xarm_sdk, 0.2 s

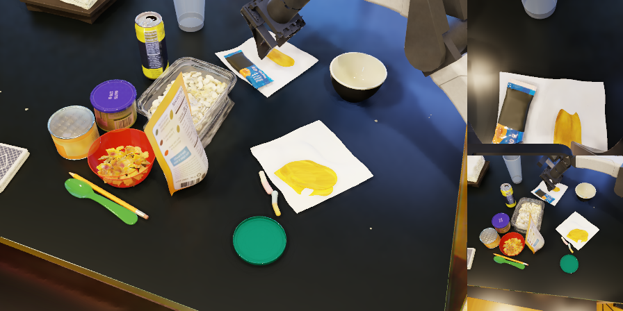R 497 -313 46, 49 -22 -84, -43 -90 -1, 57. Camera 316 539 712, 19 -62 -76, -95 -30 0
arm.set_servo_cartesian([497.4, -313.4, 46.4, -179.2, -32.7, -25.6])
arm.set_gripper_position(660)

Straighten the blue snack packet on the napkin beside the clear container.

arm.set_servo_cartesian([515.6, -298.1, 79.2, -177.6, -36.2, -29.3])
